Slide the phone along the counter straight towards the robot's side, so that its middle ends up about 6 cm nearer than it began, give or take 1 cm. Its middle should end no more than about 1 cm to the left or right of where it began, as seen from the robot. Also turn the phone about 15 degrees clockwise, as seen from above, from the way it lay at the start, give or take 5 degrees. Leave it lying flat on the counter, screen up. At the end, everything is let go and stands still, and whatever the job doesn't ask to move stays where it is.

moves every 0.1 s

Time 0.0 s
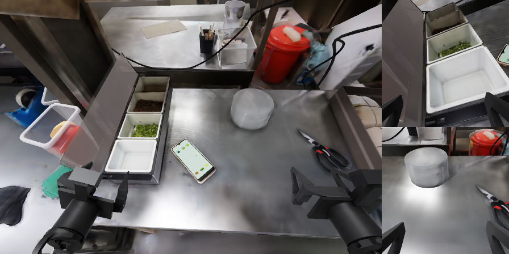C554 R569596283504534594600501495089e554586124 L446597286506536593593531482089e425584129

R498500501e500500501
R493503503499498501500e501501503 L499498501
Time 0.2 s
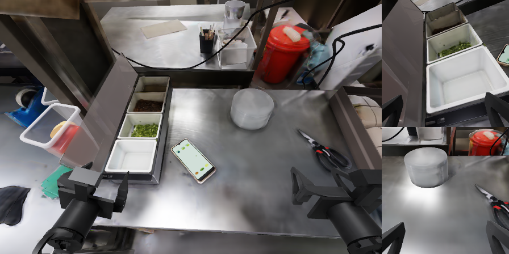C554 R569596283505534594600501495089e554587124 L446597286506536593593531482089e425584129

R484505507499496501500e503503508 L499497501
R475506513498494502500e504506513 L499498501
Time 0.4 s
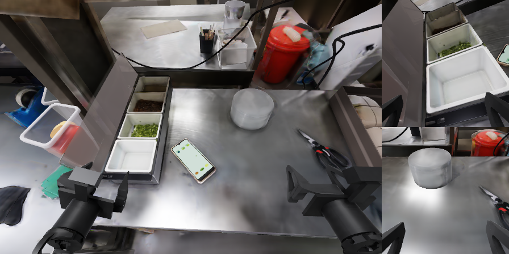C554 R565596285502534594600502498089e554587126 L446597286506536593593531482089e425584129

R468508516497492502500e507507518
R464508518497491502500e508508522
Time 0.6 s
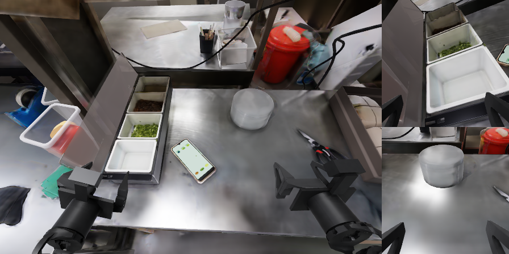C554 R559598288496536593600503503089e556589130 L446597286506536593593531482089e425584129

R459508519497489502500e510508525
R455510519497488501500e511509528
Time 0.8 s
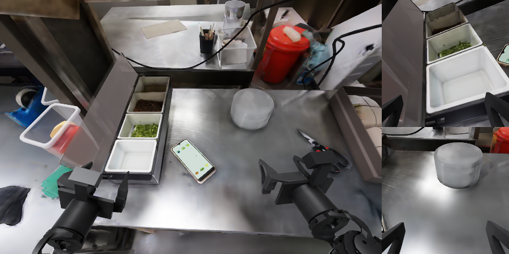C554 R550600292488538592599504511089e558590134 L446597286506536593593531482089e425584129

R453511519496487501500e512508531
R452511518495486500500e513508533
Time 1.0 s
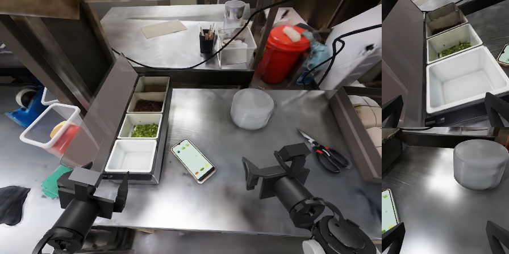C554 R540602296479541589598505520089e561592140 L446597286506536593593531482089e425584129

R452511517495486499500e514507535
R453512515495486498500e515506535
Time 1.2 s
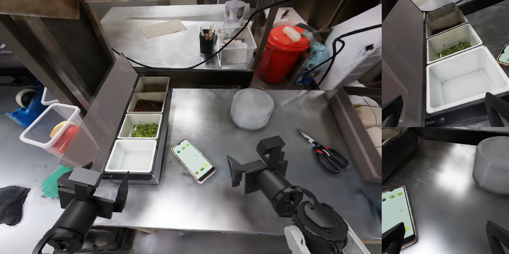C554 R530604299471544585595506530089e564593147 L446597286506536593593531482089e425584129

R455514512495486497500e515504535
R459515509495487496500e515503535
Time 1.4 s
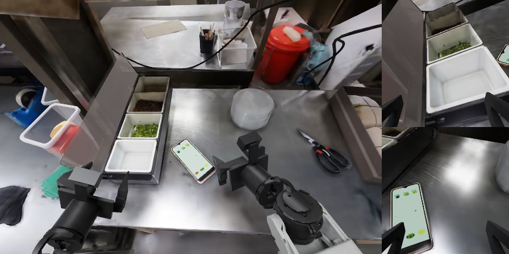C554 R521607301464548580592505539089e567594153 L446597286506536593593531482089e425584129

R463516507494488496500e515502534
R467516505494488495500e514500533
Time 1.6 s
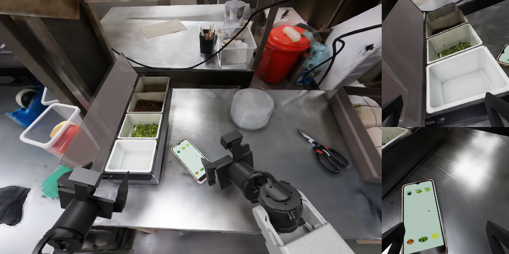C554 R513611302459552575589504546089e570594159 L446597286506536593593531482089e425584129

R473516505495489494500e514499532
R479516504495490494500e513498530
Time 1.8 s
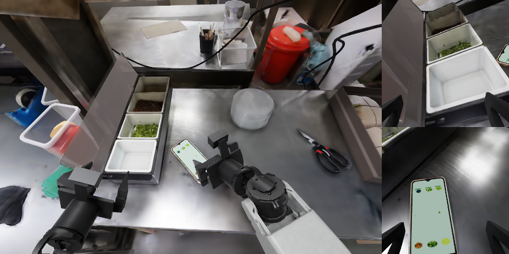C554 R507614303455557569585502553089e572594165 L446597286506536593593531482089e425584129

R483517502495491494500e512498527
R487516501496493495500e511497523
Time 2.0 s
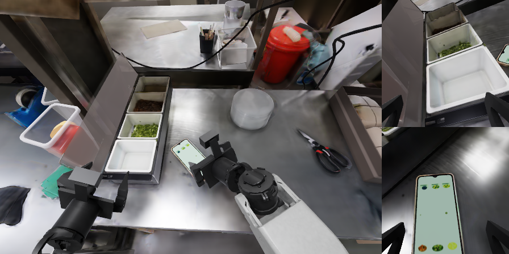C554 R504617303454560565582501558089e575594170 L446597286506536593593531482089e425584129

R490514500496494495500e509497520
R493512500496495496500e507497516
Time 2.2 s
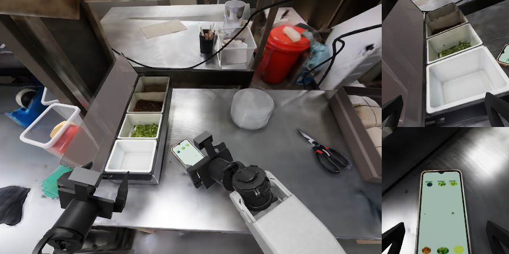C554 R502620303453564561579500561089e577593174 L446597286506536593593531482089e425584129

R496508501498497497500e505498512
R498504501499498498500e503499507
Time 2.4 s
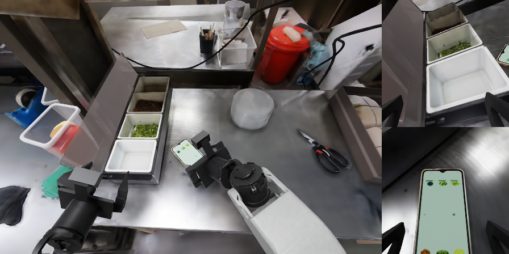C554 R501621304453565560578499562089e578593176 L446597286506536593593531482089e425584129

R499503499e501499503
R499502499
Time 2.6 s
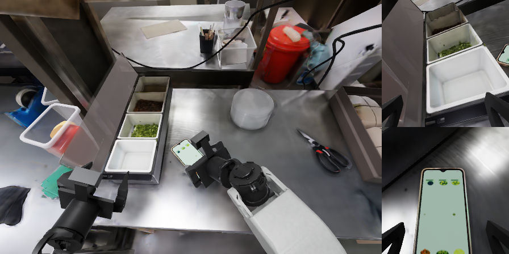C554 R501621304453565559578499563089e578593176 L446597286506536593593531482089e425584129

R499502499
R499502498
R499502499
hold
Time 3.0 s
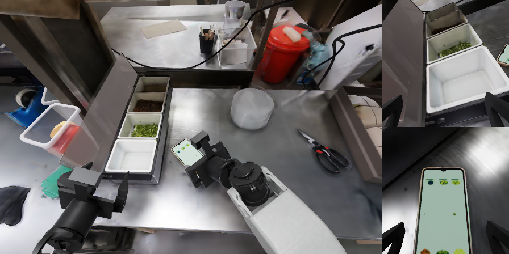C554 R501622304453566559578499563089e578593176 L446597286506536593593531482089e425584129

hold
hold
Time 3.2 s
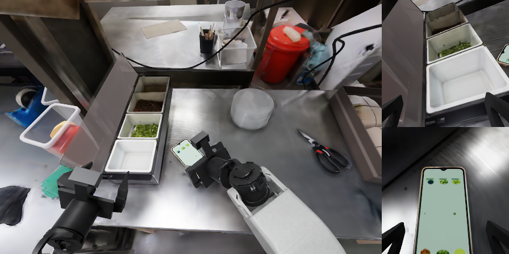C554 R501622304453566559578499563089e578593176 L446597286506536593593531482089e425584129

hold
R497504501
R495509504
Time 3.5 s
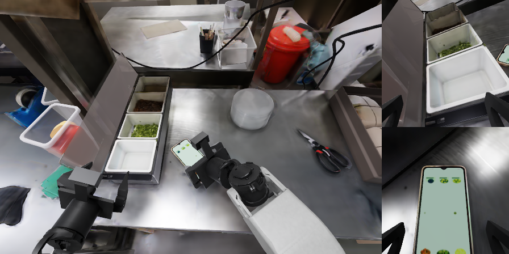C554 R501624303453567558578499563089e578593177 L446597286506536593593531482089e425584129

R494512506
R494509507
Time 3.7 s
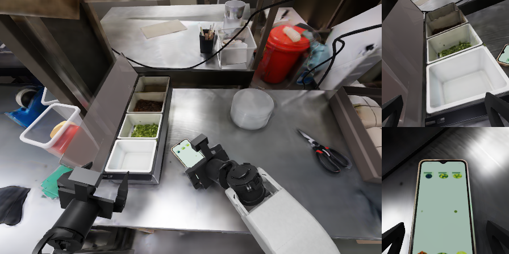C554 R501627304454567557578500563089e577593177 L446597286506536593593531482089e425584129

R494503506
R496503505
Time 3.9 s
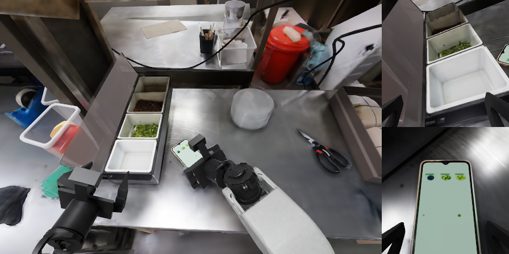C554 R499628305453567557577500563089e576593178 L446597286506536593593531482089e425584129

R498503506
R498505506
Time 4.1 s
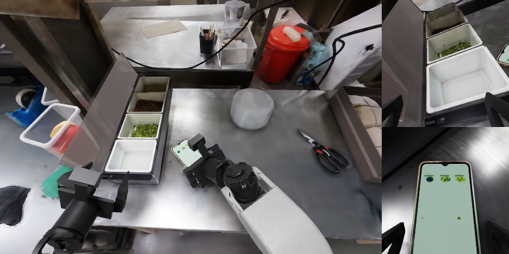C554 R499629305453567557578500563089e576593179 L446597286506536593593531482089e425584129

R497504505
R496504506e500499507
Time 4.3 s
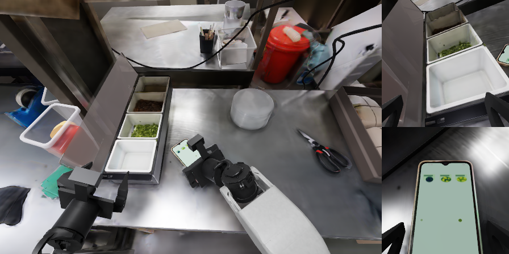C554 R498630306453567558577500563089e575593179 L446597286506536593593531482089e425584129

R496504506e501499508
R499501505
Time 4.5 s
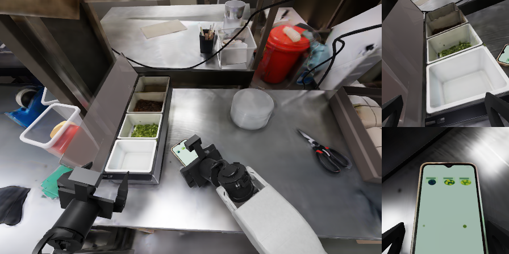C554 R497631307453567558577499564089e575593181 L446597286506536593593531482089e425584129

R501498504
R501499502500500501480
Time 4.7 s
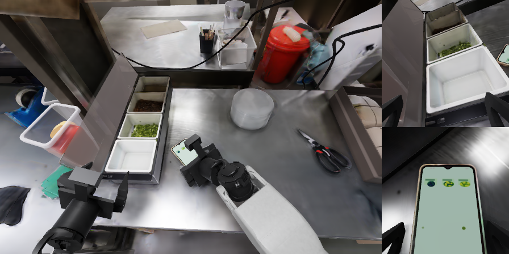C554 R497630307453567558577499564084e575593181 L446597286506536593593531482089e425584129

R500499502500500501480
R500499502500501501490
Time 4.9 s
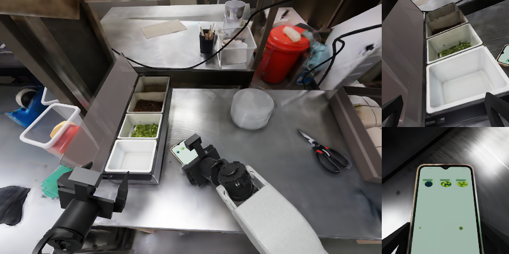C554 R497630307453567558577499563075e575593181 L446597286506536593593531482089e425584129

R500499501500500501495
R500500500500500501495
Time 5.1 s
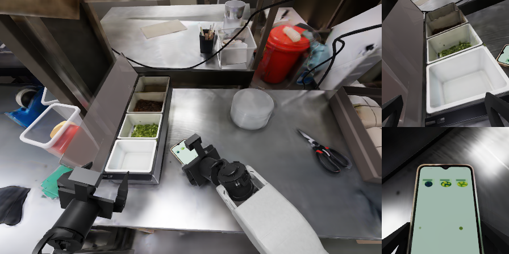C554 R497630307453567558577500563075e575593181 L446597286506536593593531482089e425584129

R500500500500500500495
R499499500500500500505
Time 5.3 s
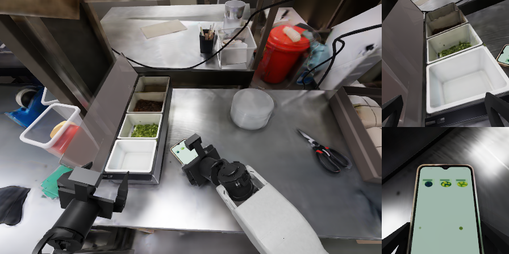C554 R496630307453566558577500563075e575593181 L446597286506536593593531482089e425584129

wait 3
R500500492500504500500
R500500484500508500500
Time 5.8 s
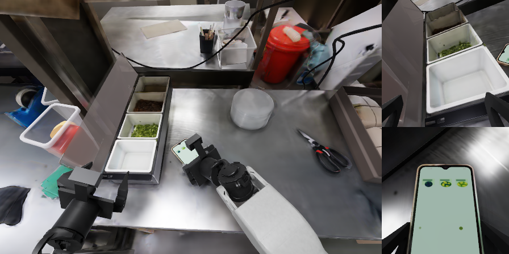C554 R498630307456566560580498560075e574593179 L446597286506536593593531482089e425584129

R500502475499511500500
R494502472499509501500
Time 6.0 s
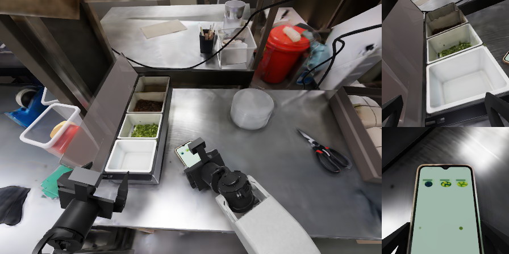C554 R499630303461566564584498554075e571594173 L446597286506536593593531482089e425584129

R493502475499507501500
R497502481499506501500
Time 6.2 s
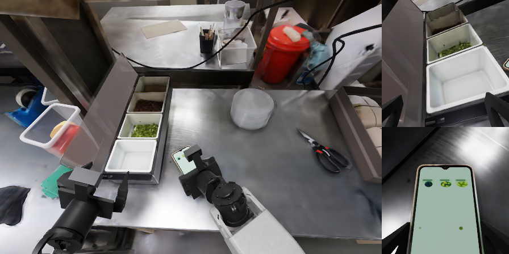C554 R496630298462566565586500550075e568595167 L446597286506536593593531482089e425584129

R500502487500505500500
R501502490500504499500
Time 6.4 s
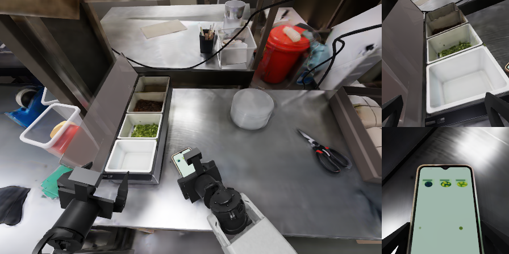C554 R496630296464566566588501547075e566595164 L446597286506536593593531482089e425584129

R501502491500504499500
R501502491500504499500
